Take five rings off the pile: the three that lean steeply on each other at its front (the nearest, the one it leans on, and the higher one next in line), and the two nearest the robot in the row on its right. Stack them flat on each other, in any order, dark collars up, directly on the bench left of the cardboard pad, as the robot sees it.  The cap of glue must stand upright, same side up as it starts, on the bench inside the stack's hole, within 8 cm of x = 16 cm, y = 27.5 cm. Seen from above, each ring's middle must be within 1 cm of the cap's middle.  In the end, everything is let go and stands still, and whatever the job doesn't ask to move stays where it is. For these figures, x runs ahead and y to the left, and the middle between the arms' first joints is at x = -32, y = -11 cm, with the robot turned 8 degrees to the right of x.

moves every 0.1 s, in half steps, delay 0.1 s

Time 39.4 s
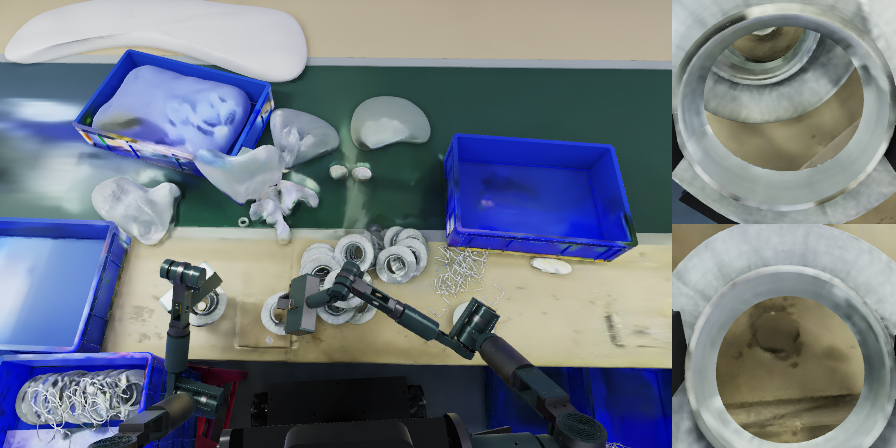C564 R454795323442581504508500600071e576756295 L399791330500600500567500574070e398775266

R477552487 L464544510500476500500
R491542495 L482542502500488500500
R499528497 L495530496
R501518498e504496508 L499522497
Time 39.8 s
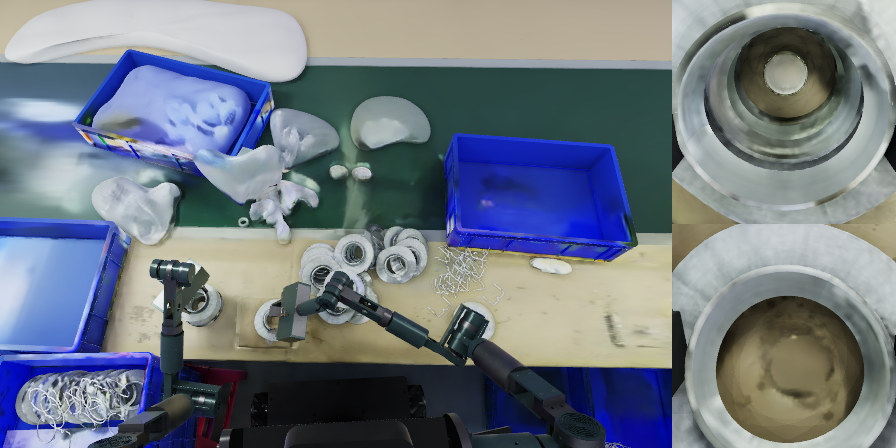C564 R449804321442581504508501600071e572758291 L392798333500600501554499584070e397775264

R501512498e505492510 L501514498
R501506503 L500506500
hold
hold
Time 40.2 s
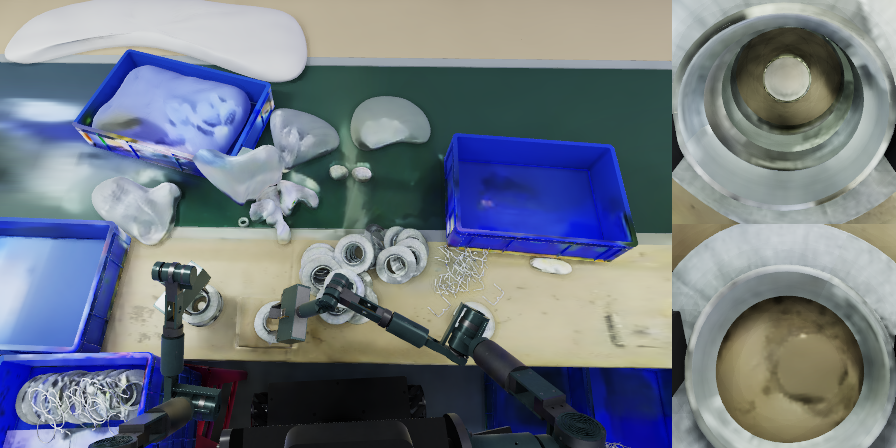C564 R449807320442581504507501600071e572757292 L392801333500600501554499584070e397776262

hold
R500500500501500498514 L500500500500500500514
R500498500501500498510 L500498500500500500510
R500492500 L500488500
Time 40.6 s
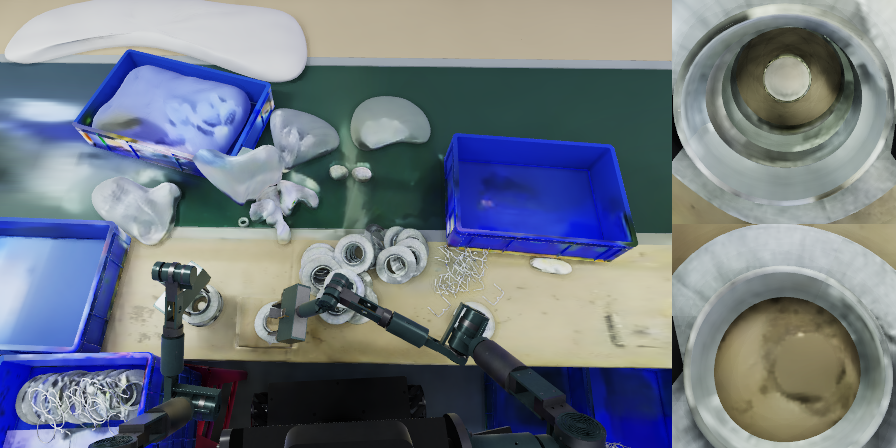C564 R449807321442582504508501600078e572757292 L392801333500600501554499584078e397776262

R502488501 L500478500
R506472502 L516458497500510500500
R508458501 L532442495500520500500
R526446505e526482529 L561458491501542498500
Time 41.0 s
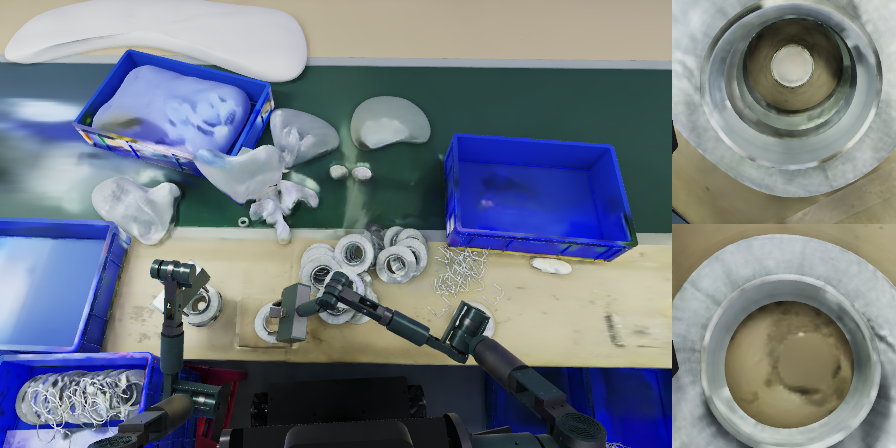C564 R450803320443582504507501600080e573756293 L393795331499600500558500581080e397775264

R541440511e539482534 L587484484501560498500
R567444521 L598500479500566500500
R582448520 L598504479499568502500
R595456525 L600504478500570500500
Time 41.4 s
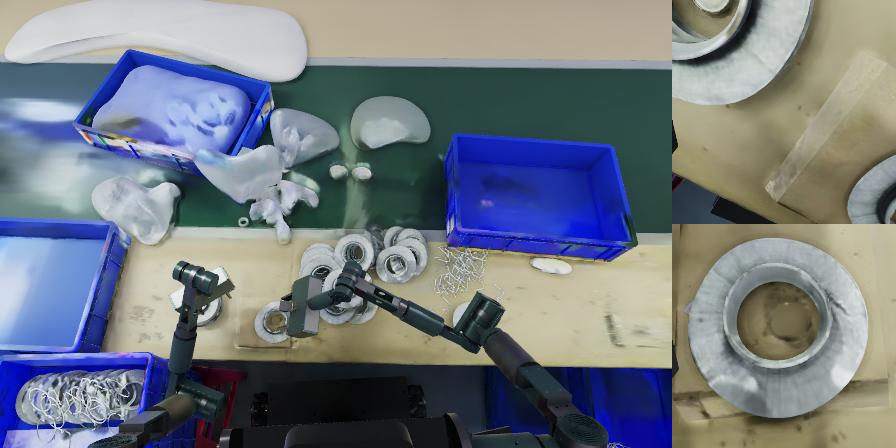C564 R460791322442582503507501600080e582754299 L412791329500600501587500549080e399775266

R599460526 L600506478500570500500
R593464524 L598506477500568500500
R588466522 L598504477500568500500
R574472519e555502497 L591508480500562500500
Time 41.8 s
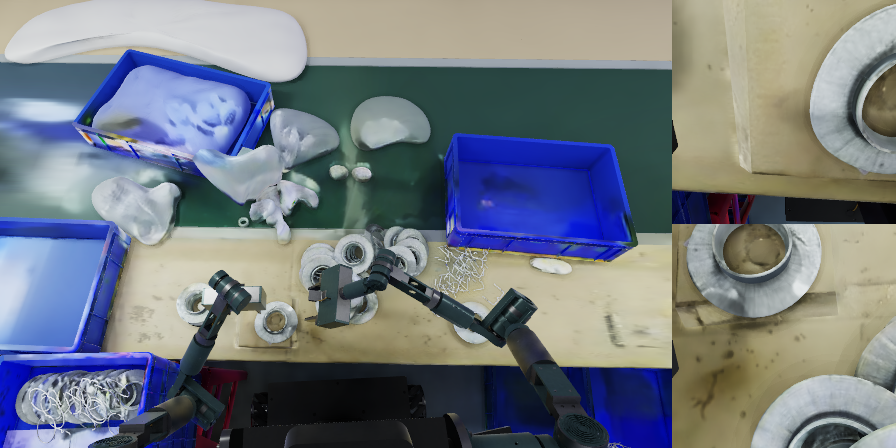C564 R480782327442582503507501600080e598753302 L433792323500600501600500498080e401774267

R562476517e541504494 L581512483500554500500
R546480513 L556528487500538500500
R537486510 L537544492499524502500
R525490507 L517540494499512502500
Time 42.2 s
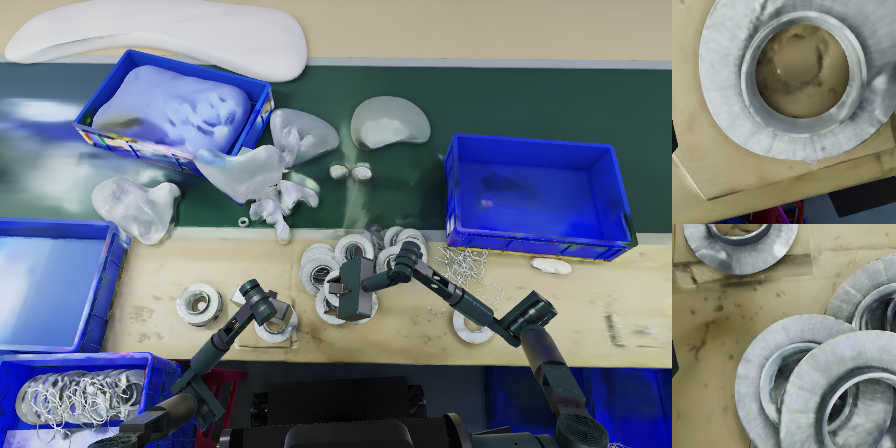C564 R492777330442582504508501600080e607752302 L449796321501600501593499463080e402774270

R517494506 L503528497
R508498501 L498514499
hold
hold
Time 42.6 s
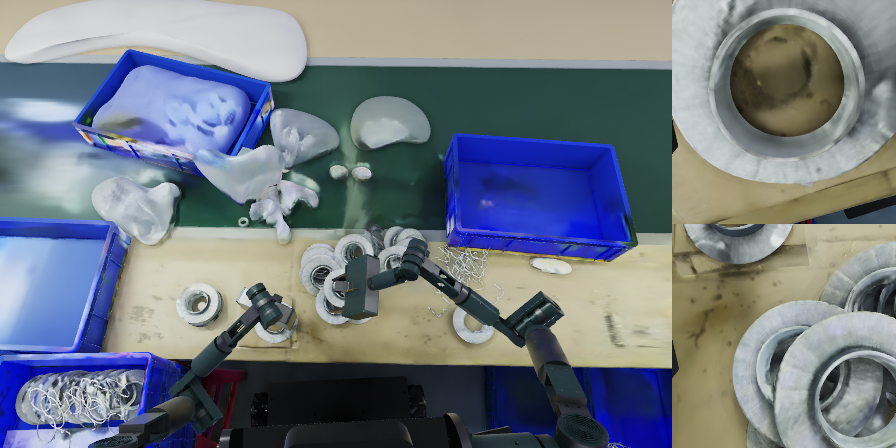C564 R495776331442582504508501600080e610752302 L451801320501600500591500460080e401774268

hold
L500510500
L500522500
L498530499
L499534497
